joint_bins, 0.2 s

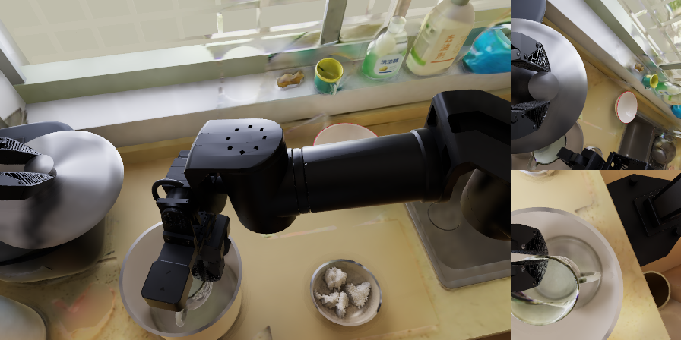R joints -99 -14 102 -95 -14 11 77, 374 68 177, -14 6 -99, 39 92 0, 4. L joints -55 56 -18 -107 8 67 -90, 509 264 375, 29 -66 -70, -91 -41 1, 36. Camera 173 21 821, 52 -10 -85, -19 -98 0

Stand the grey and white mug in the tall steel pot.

130 128 129 129 129 127 126 0 128 128 128 128 128 128 128 64
